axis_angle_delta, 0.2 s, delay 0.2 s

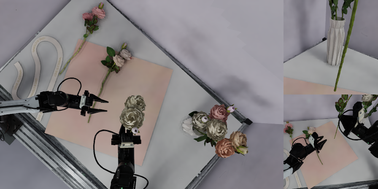R 419 -83 439, 74 67 7, -67 73 11, 3. L 389 19 264, 54 -84 -9, -84 -54 7, 32. Camera 460 -122 1350, 6 5 -100, 66 -75 0

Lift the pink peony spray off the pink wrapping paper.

right position: -0.9 -1.2 2.5; rotation: 0.50 -0.39 -0.77 3.2; gripper: 0.0
left position: 1.4 5.7 -2.7; rotation: 0.47 0.64 0.61 14.1; gripper: 3.2
